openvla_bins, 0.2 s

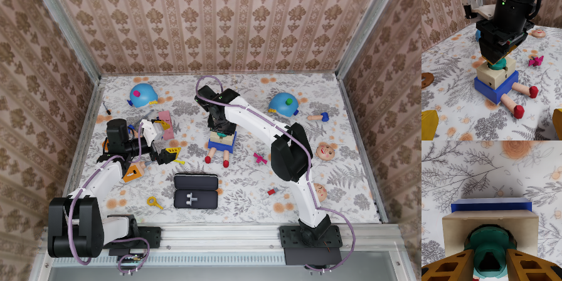R 46 -42 995, 8 24 97, 96 23 -13, 25. L -132 -8 899, 87 -25 43, 44 78 -45, 93. Camera 958, -3 -49 -87

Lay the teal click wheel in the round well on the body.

128 128 128 128 128 128 0 128 128 128 128 128 128 255
